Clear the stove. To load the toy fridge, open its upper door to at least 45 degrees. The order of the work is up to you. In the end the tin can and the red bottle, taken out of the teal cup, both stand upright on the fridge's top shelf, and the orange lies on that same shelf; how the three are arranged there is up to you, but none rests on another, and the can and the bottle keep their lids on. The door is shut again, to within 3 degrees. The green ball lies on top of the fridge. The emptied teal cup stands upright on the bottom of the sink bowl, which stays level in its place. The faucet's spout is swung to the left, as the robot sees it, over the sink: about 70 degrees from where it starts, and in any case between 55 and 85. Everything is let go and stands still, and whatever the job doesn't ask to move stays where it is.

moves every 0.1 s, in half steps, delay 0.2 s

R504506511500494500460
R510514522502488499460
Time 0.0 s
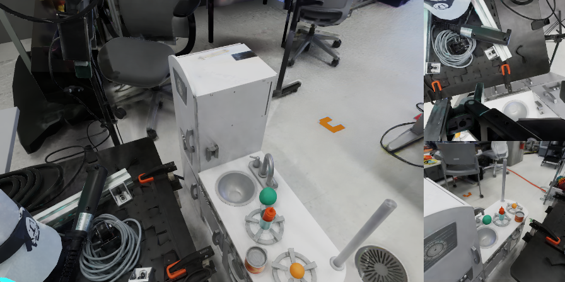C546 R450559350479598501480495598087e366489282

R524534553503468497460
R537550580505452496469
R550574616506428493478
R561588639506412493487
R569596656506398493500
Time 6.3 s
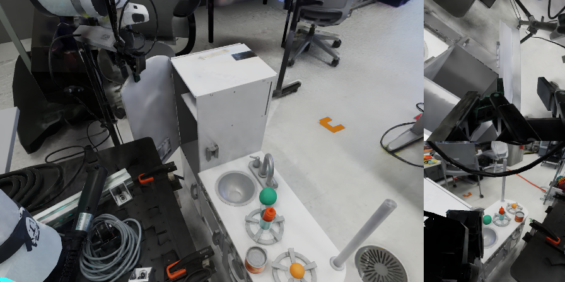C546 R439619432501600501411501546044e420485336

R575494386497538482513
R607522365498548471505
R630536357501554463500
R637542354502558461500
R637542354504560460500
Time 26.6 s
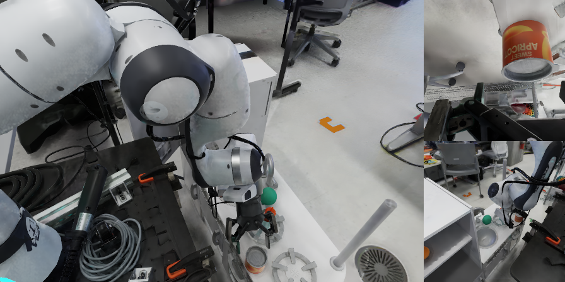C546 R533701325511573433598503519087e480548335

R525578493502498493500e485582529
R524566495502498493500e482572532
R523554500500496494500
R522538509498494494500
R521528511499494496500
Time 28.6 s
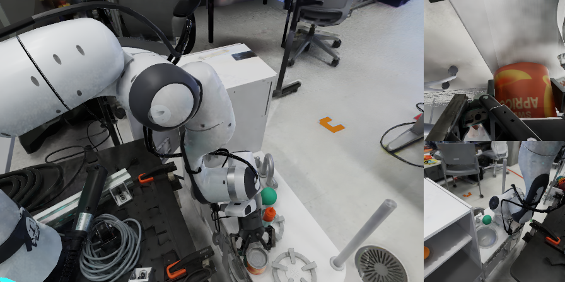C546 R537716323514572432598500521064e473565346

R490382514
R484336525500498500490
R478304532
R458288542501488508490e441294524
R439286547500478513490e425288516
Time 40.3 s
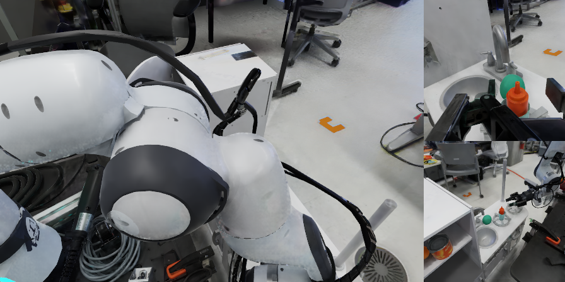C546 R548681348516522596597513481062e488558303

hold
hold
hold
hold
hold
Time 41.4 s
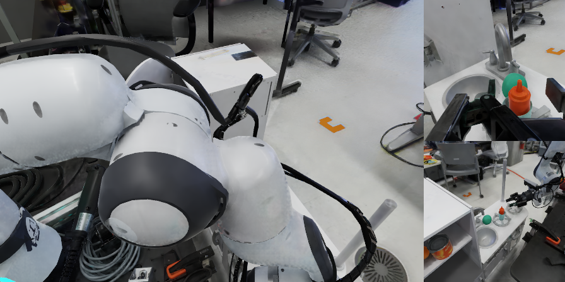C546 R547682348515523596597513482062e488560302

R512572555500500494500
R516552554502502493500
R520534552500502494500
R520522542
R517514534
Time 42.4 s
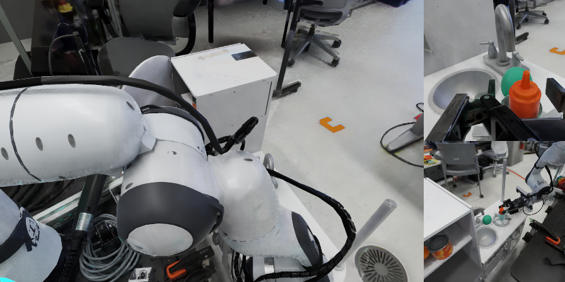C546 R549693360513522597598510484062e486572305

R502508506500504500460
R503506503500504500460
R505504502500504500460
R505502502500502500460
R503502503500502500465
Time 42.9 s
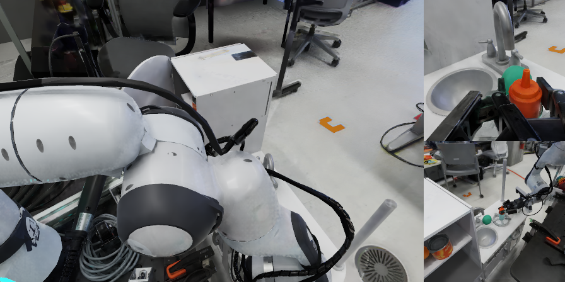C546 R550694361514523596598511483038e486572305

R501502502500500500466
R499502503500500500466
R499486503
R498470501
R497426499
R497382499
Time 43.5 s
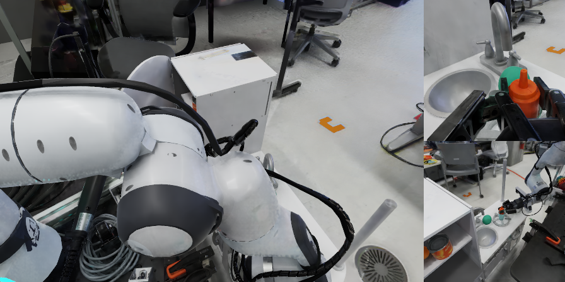C546 R550694361515522596598511482034e486571305

R484336504
R470304511
R441288524e479268508
R412286538e459260509
R370308553497500503490
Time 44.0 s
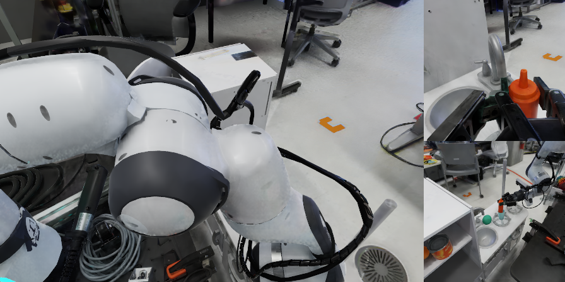C546 R554680361517522596598510481034e488560305

R338334563494502502490
R315360572494504502490
R306376575494508500490
R305388578494508500490
R307392577494508500490
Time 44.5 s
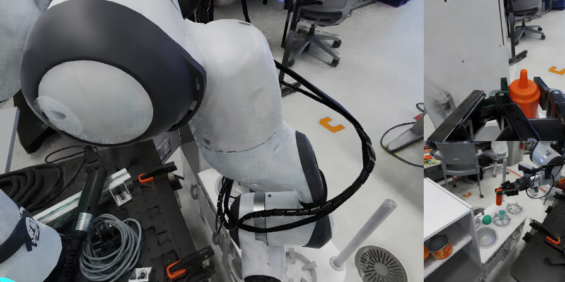C546 R538648374518520596597511479034e480525308

R312400579493506498490
R317406582493504498490
R322424589493500498490
R326440595494498496490
R337466602494496496490
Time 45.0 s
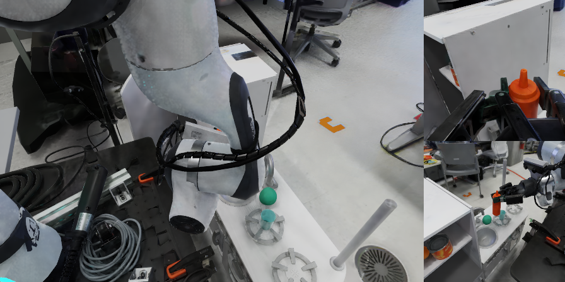C546 R507634394523520595596512475034e467505316

R348486607494494496490
R370500596494492496490
R391506584496492495490
R425508556496494495490
R451510535499496496490
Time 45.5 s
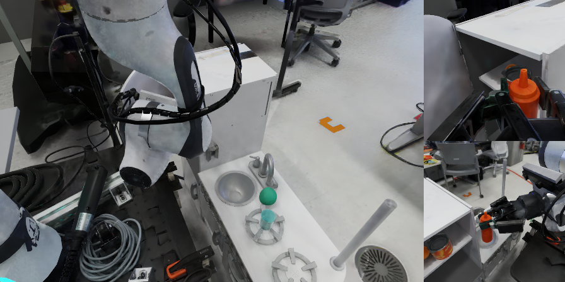C546 R481630414521522595596512476034e458500325

R478508515
R493504503
hold
R499496498
R499494498
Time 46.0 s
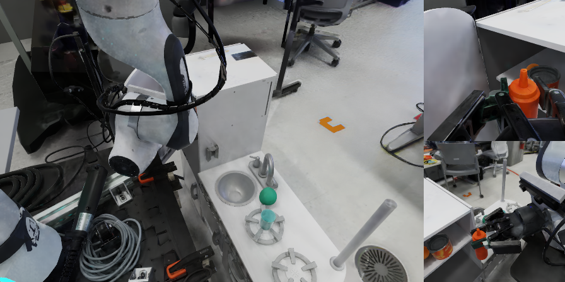C546 R471632423518522596597512479034e457501331

R499494496
R499494496
R497494497
R497494497
R497494497
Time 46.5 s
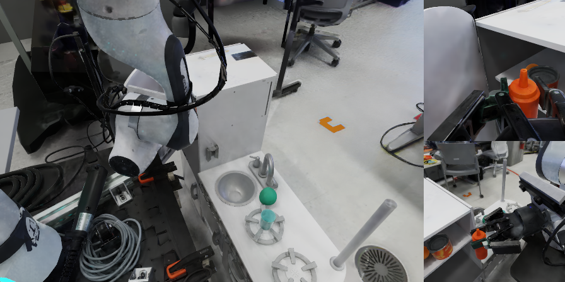C546 R471632423518522596597511479034e458501331

R497494497
R497494497
R497494497
R497494497
R497494499
R497496499
hold
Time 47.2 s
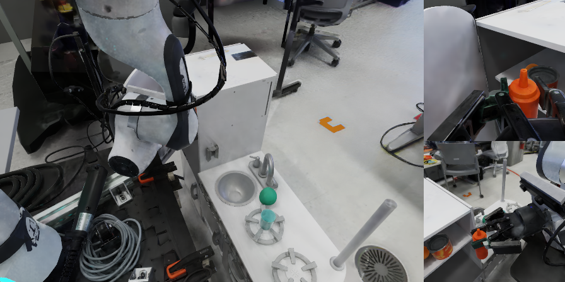C546 R471632423518523596597510479034e457501331

hold
hold
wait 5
R502504516
R503508531
R505518575499504503490
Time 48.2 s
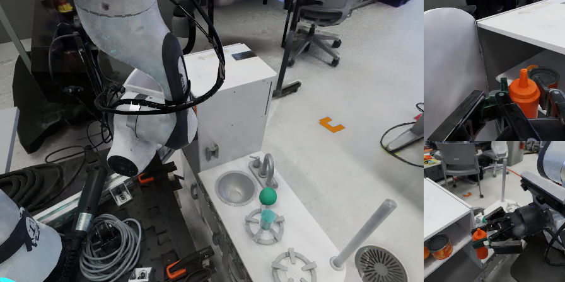C546 R471631422518522596597510479034e457501331

R507528615500506504490
R507544655498506505490
R509560683498506507490
R525570679498508505490
R541576666498512505490
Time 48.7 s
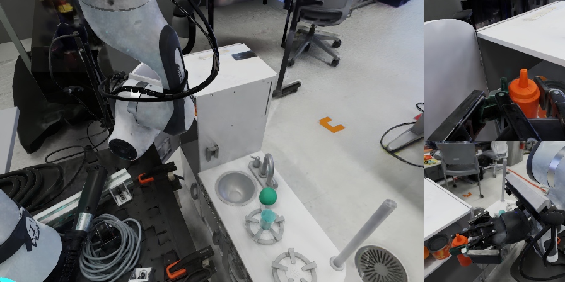C546 R471630434521521595596512476034e456503335

R563578634495514504490e552620553
R578574610494514502490e555614537
R574566577494512500490
R567558554496510500490
R546550532496508500490
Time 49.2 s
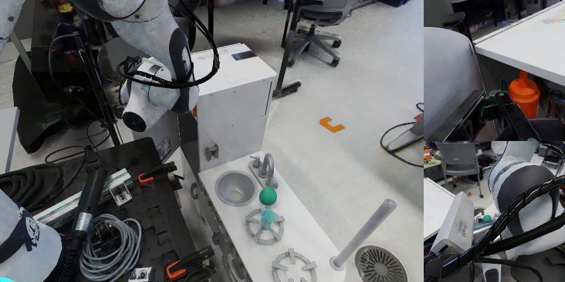C546 R476636464527521594594515470034e459517348

R530544517494504500490e541556491
R520540507494502500490e540550483
R518536502
R521532499
R519530499
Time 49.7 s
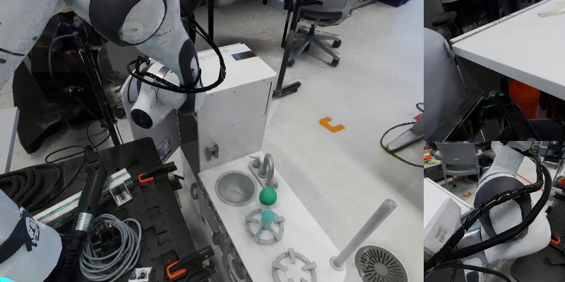C546 R480640469530521593593515467034e463525350

R515526501
R513524501
R511520500497500499516e533534479
R508516499498498501516e534532477
R504510499500498500516
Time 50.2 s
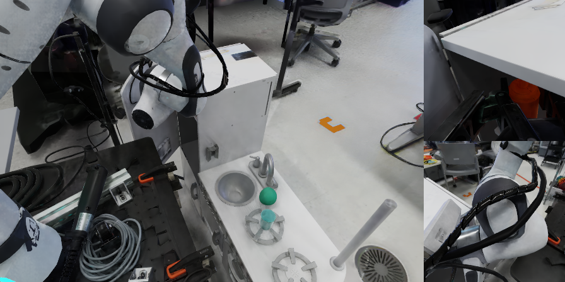C546 R482642469531523592593514466034e465527348

R504506499500500500510
R493496488
R481484477e514488474
R466472449500490500500e517466453
R456464418500484500500
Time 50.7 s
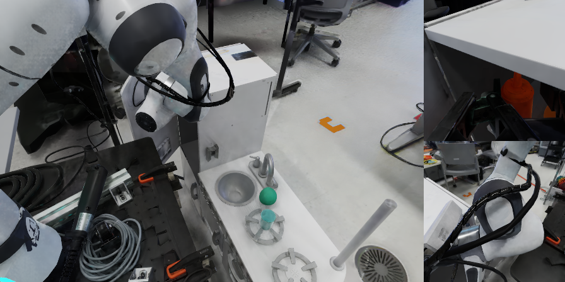C546 R484644469531523592593514465050e470531344

R437468383499462498500
R419468358497442499500
R398466344491422488493
R390464338488410479493
R390462349482406464495
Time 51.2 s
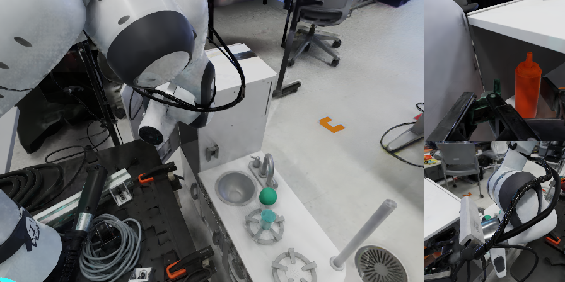C546 R474642456510521597598511487049e474527334

R390462362478408453500
R398444382477410445500
R404426399475410439500
R421394416475412435500
R433368429476414430500
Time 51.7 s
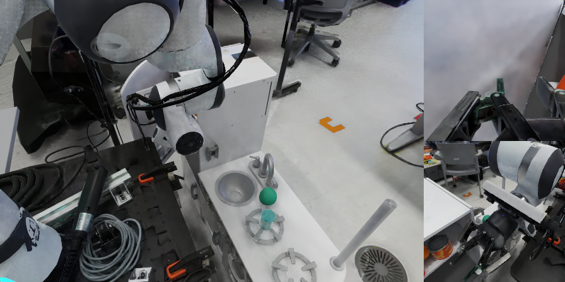C546 R459639435466529589591487539043e472515325

R446352441477416427500
R451346448478418425500
R450366457481418426500
R449390461481420428500
R449426466483420432500
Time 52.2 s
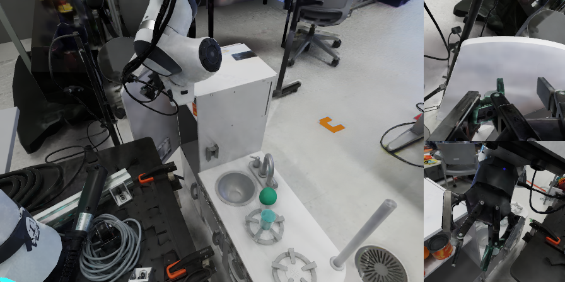C546 R451617428443562554534458584043e445491326

R452452475483418434500
R456474485485418437500
R460488491485418437500
R465498498485420437500
R468502501487422437500
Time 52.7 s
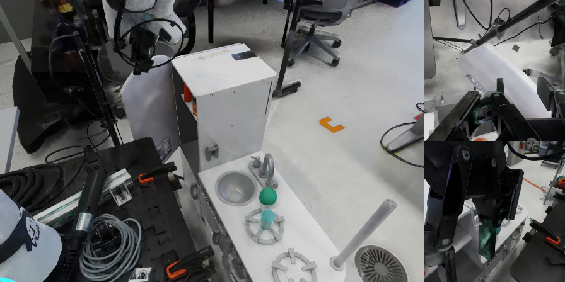C546 R445605427457588523469462587043e426482324

R472502500490432444500
R474502499491442452500
R484502491491460465500
R491502488493474475500
R498502484492488486500
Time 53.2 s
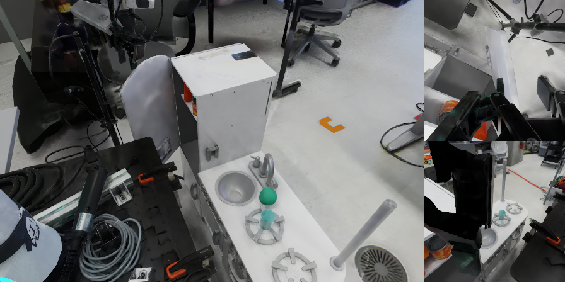C546 R439605431491600504417491555043e421482327

R501502480493498492500
R500502478494504496500
R499502479495506498500
R499502479495506498500
R499502479495506498500
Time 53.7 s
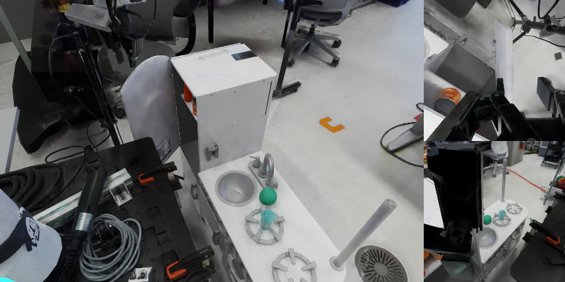C546 R439605431499600502411498546043e420482328

R499502479495504498500
R499502479495504498500
R499500481495502498500
R501498485
R503496490
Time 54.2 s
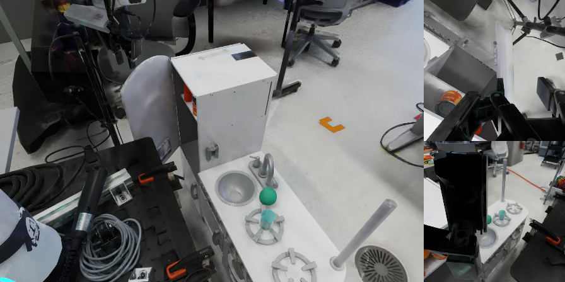C546 R438606431499600502412498548043e420482328

R502494493
R501496497
hold
hold
hold
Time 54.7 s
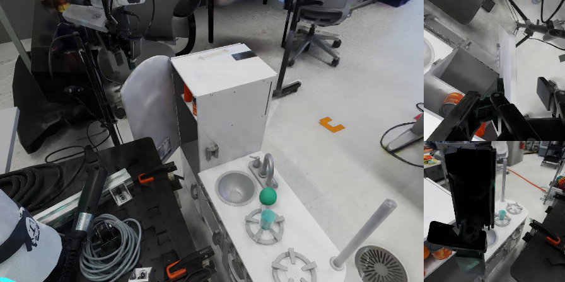C546 R439606429500600500413500549043e419481327

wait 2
R501512502
R501524502
R501552502
R498576507
R496586512
R496584517
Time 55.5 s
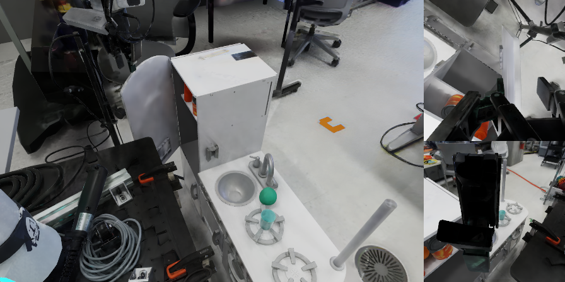C546 R439607427501600499413502549043e419481327

R496568518
R496552518
R506532515505494502483
R517518511505488502482
R541510502505472502485
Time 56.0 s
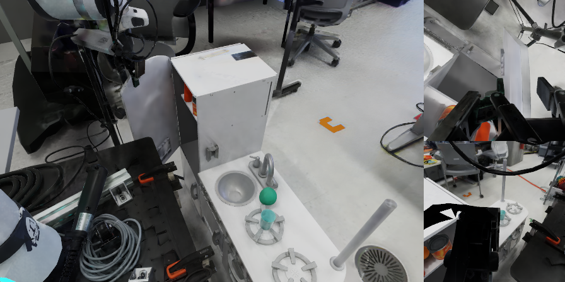C546 R439620427501600498412502548042e426485333

R565506491505458502495
R589506486503448503500
R603506485505442502500
R608506491505440502500
R607506500505438502500
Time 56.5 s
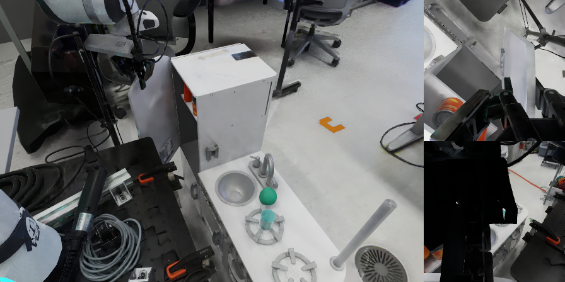C546 R448621424501600498405502530026e428485332

R606506514504436505500
R605508524504436505500
R605508535502436506500
R605510541502436506500
R599510548502440506500
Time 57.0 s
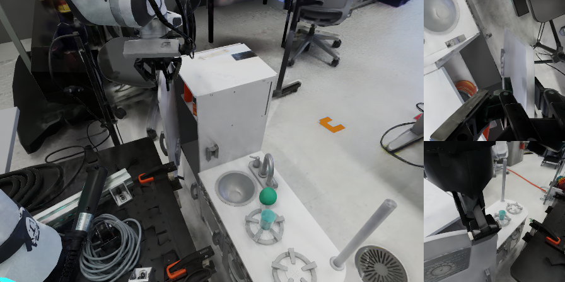C546 R465621421502600499400502497026e434486330

R593510553502444506500
R572510550503456507500
R556510545503468507500
R535510536502480506500
R521508526504486505500
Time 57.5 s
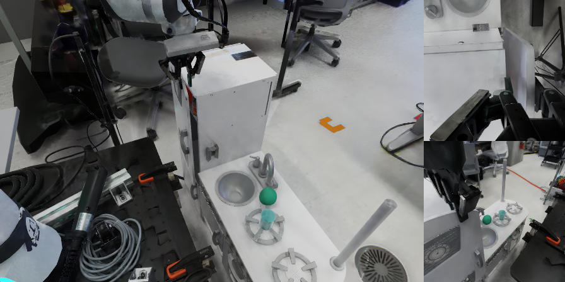C546 R483621425502600499408502461026e443492332

R506496517504496505518
R495484508504502505518
R498464494503506503515
R501446480504508505507
R515452460502510506528
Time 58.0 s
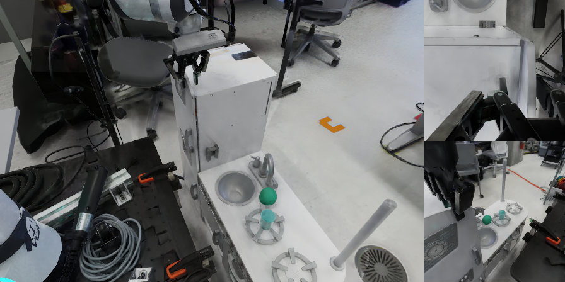C546 R485621427502600499410501457041e446494333

R528466444502512506528
R554508422504516505525
R574542406505522507517
R595572394507528506508
R607588391508530505500
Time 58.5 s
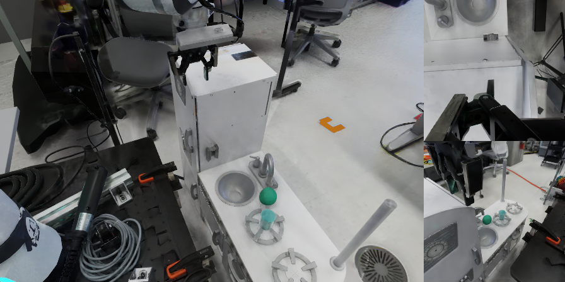C546 R492615419503600497406502465068e444490329

R607602398508532505500
R605612405508532505500
R601624411508532505500e592564483
R600630413508532503500e596574483
R601638417509534501500
